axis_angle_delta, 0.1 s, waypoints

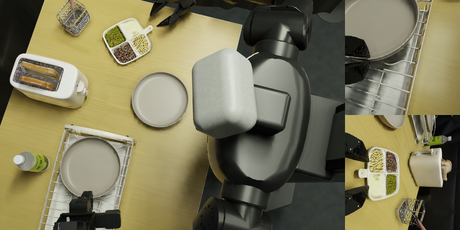R 375 -397 65, 66 65 -37, 70 -71 1, 47. L 416 293 87, 8 -29 -95, -26 92 -31, 6. Camera 157 181 1353, 5 -18 -98, -97 -25 0

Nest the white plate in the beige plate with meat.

right position: 0.0 0.0 0.0; rotation: 0.21 0.83 -0.51 0.8; gripper: 4.8
left position: 0.1 0.0 1.3; rotation: -0.85 0.25 0.46 0.4; gripper: 0.0
